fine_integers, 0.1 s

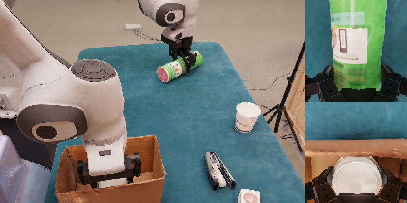R 381 -170 87, 0 1 -100, -99 -15 0, 67. L 618 440 28, 0 0 -100, -62 78 0, 63. Camera 466 -561 660, 2 77 -63, 100 -4 -1
38131,-17047,8695,-23746,20489,116,6691,61837,44006,2778,10346,-29654,1,6321

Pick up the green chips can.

37955,-17174,8589,-23780,20465,52,2703,61877,44010,2765,10320,-29667,6,2362
